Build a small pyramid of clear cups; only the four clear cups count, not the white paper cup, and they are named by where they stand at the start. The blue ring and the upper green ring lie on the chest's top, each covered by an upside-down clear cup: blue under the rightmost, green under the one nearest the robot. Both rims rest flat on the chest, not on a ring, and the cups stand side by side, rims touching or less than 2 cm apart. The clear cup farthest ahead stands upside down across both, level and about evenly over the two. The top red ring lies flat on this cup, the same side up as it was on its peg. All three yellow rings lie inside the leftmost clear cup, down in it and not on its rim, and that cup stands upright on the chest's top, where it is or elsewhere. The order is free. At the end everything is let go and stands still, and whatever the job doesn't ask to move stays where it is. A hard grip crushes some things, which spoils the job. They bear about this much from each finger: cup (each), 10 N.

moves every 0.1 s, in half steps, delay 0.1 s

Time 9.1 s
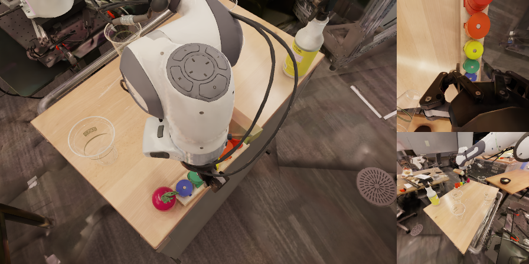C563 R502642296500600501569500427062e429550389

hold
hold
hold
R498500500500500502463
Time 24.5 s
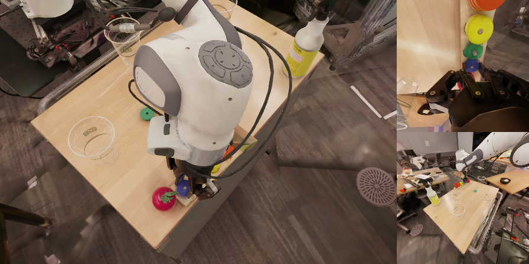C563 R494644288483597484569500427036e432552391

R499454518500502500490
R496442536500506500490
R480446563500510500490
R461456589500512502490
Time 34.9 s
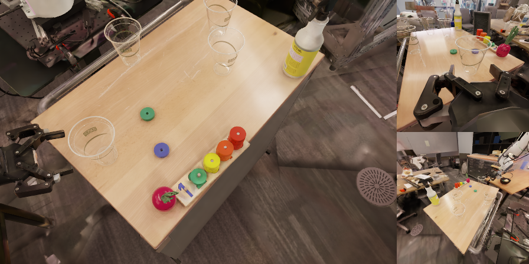C563 R436632306587529540541502409086e392542374

R503524486498504494500
R501520484498504494500
R499516482498504496500
R497510480498506496500
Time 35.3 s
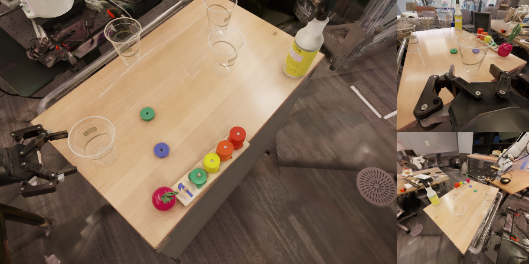C563 R436634307587528540541502409086e392543374

R497508480498506496500
R497508480498506496500
R497508480498506496500
R497508484
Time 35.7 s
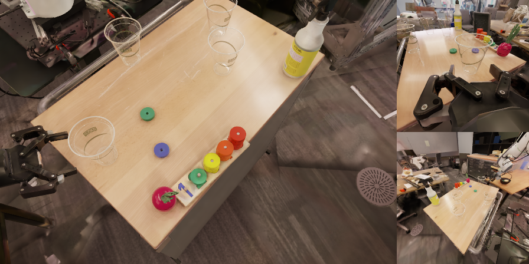C563 R436634306588528540541502409086e392544373

R499508488
R500506494
R502504498
hold
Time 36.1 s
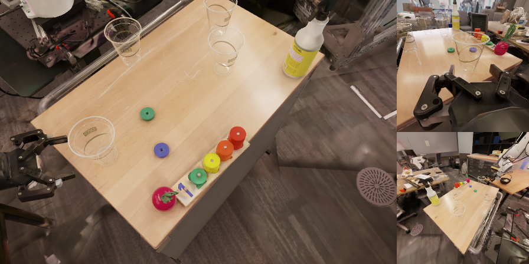C563 R436635305589527538539501408086e391545373

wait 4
R510500505
R521502511
R531504514
R539506518
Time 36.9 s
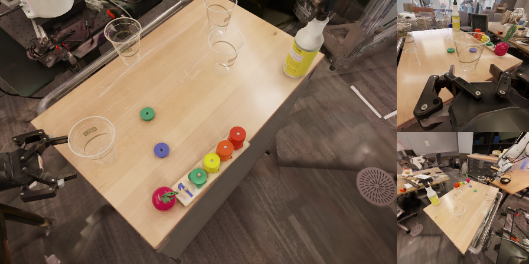C563 R437635305589526538539501408086e391546373

R541508522
R542508525
R540506526
R538502526
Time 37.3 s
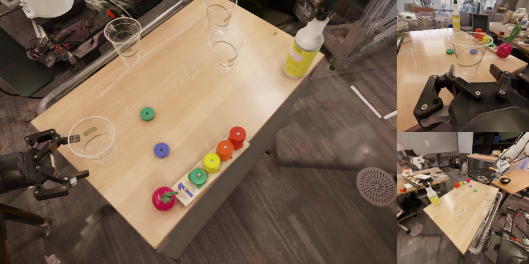C563 R443637306588526539540501409086e394546373

R527498522
R523494523
R521492521
R521492521
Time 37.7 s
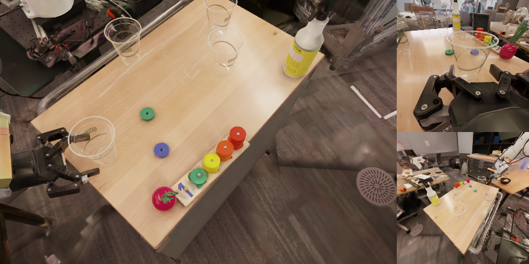C563 R447638308588526540541501409086e396545374

R519492519
R519492521
R519494521
R521494521
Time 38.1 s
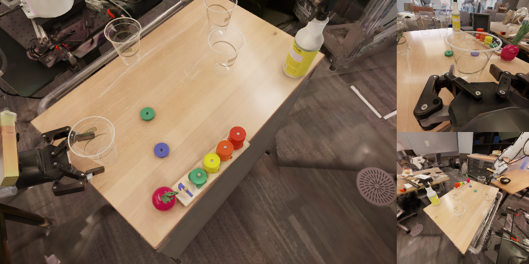C563 R449638309588526539541501409086e397545374

R515492519
R511492517
R507490514
R505490514
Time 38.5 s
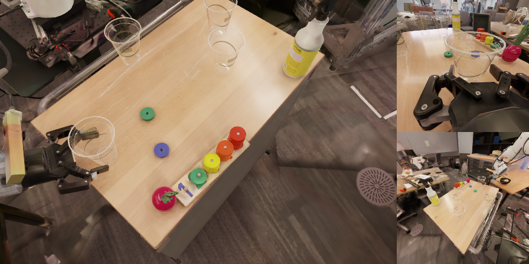C563 R451639310588526539541501409086e398544375

R503490512
R503492514
R501496514
R499502510
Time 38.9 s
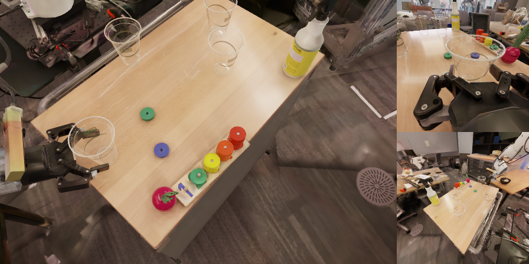C563 R452637310588527538540500408086e398542375

R496504506
R496506502
R496504498
R498502496
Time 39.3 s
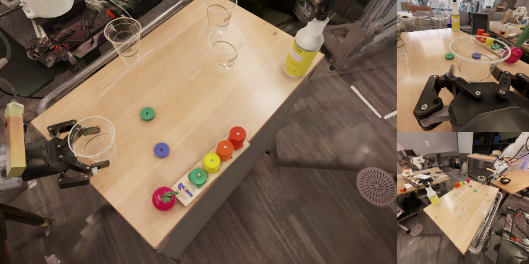C563 R452637312589527538539501408086e398540376

R498502496
R500502496
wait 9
R500504500
hold
hold
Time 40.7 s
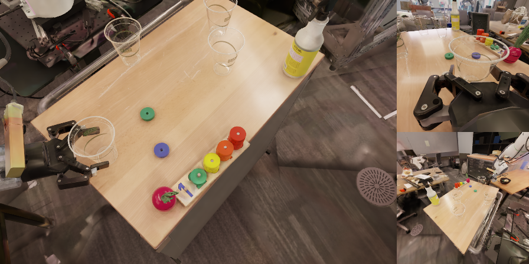C563 R452637311589527537539500408086e398540376

hold
hold
hold
hold
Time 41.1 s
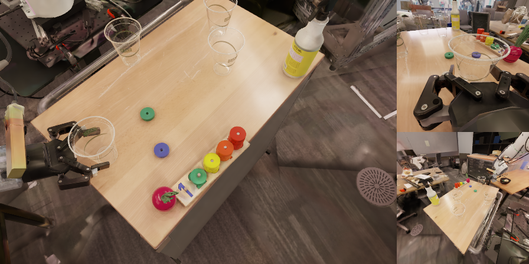C563 R452638311588528538539501408086e398541376

hold
R498498502500500500485
R498498502500500500485
R498498502500500500488
hold
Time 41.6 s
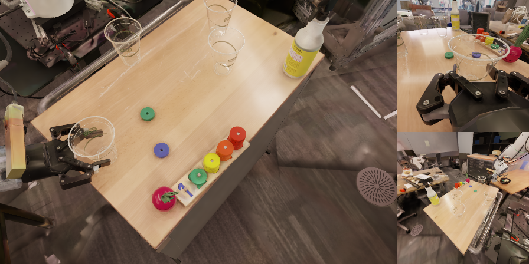C563 R452638311588528538539500408073e398541376

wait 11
R502474502
R504448502498498498500
R534426500486494495500
R562414500473492492500
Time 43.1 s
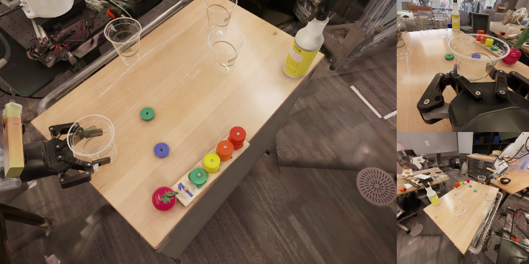C563 R452635311588527538540499408071e399540377

R584424503465490490500
R594440504459490490500
R578464501465494492500
R568474500467496492500
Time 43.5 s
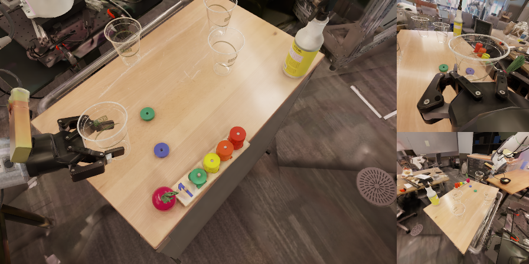C563 R464624311587528540546484413071e402534380

R562478494469496490500
R542486491436486474500
R525492490403474458500
R511496489379466447500
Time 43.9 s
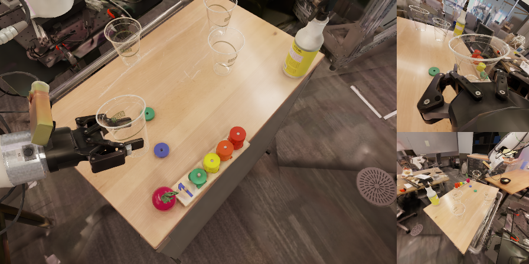C563 R472620312586530541550461423071e405532382

R503498488372462444500
R499498488401472458500
R497498488397470456500
R497498490387466453500
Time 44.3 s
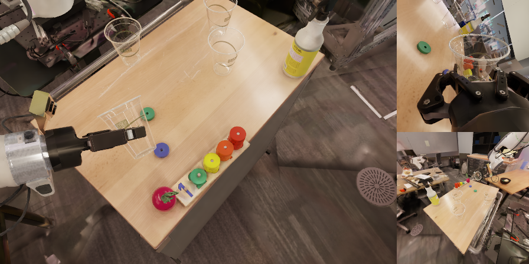C563 R474620312587530540544416467071e404532382

R497498490370460446500
R496498492366458446500
R496498492399468460500
R495498490395468460500
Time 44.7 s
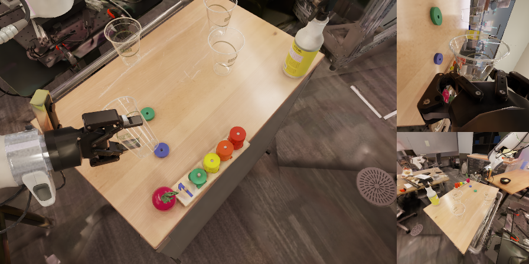C563 R474620312587529539519406527071e403532382

R495498490385464455500
R495498490369458448500
R495498490364456446500
R495498488397468460500
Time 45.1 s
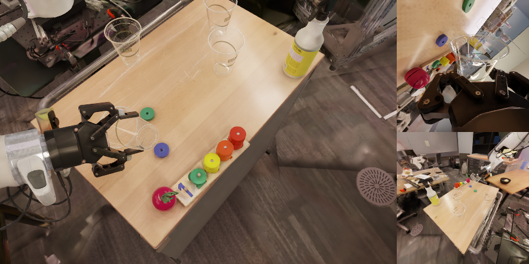C563 R474620312587529539489434574071e402531381

R522498499426478474500
R549500507447484485500
R573502520453486491500
R586504527458488495500
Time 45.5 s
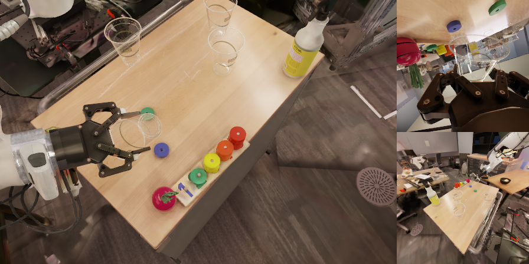C563 R477620313588529538471467590071e402531382

R582504529462490496500
R576504529464490496500
R566502526466492496500
R555500519470494496500
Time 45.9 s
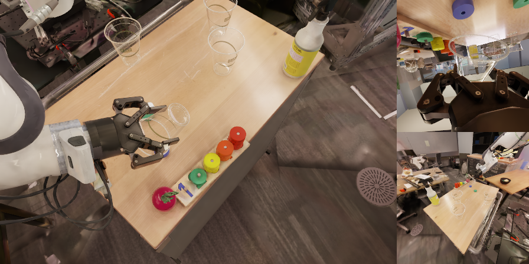C563 R491621318586532540464483592071e407530384

R537500512476498497500
R526506506480500497500
R520512503482500497500
R518516501484502497500
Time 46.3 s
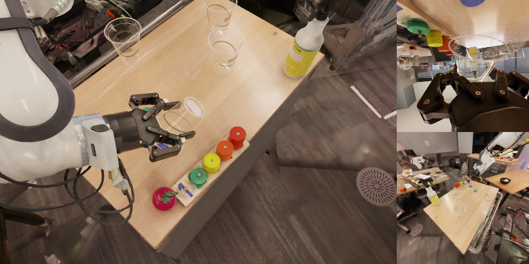C563 R497622321585534540460492591071e409530386

R518518499486502497500
R516516497488502497500
R514518493488502499500
R509522489490504499500
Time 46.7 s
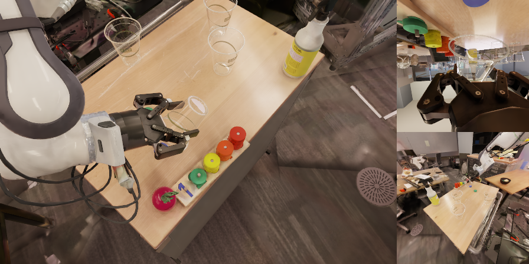C563 R499624322585535540459495591071e410530386

R509526489492504498500
R507524490492504498500
R509520487492504498500
R509514485492504496500
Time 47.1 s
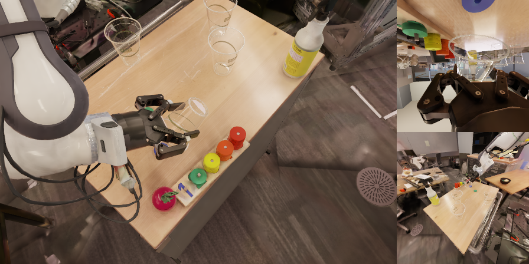C563 R499626323585536540459496591071e410530386

R509508485494504496500
R509506485494504496500
R509506485494504498500
R507506488494504498500
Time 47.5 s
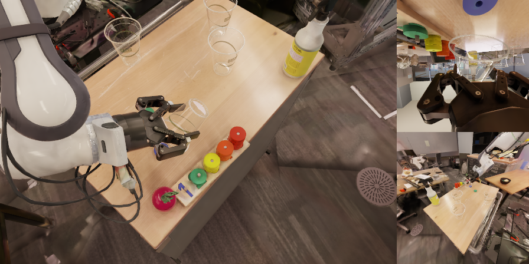C563 R500627322585536539459497591071e411531386

R503504490
R502500494
R498500496
R498498496
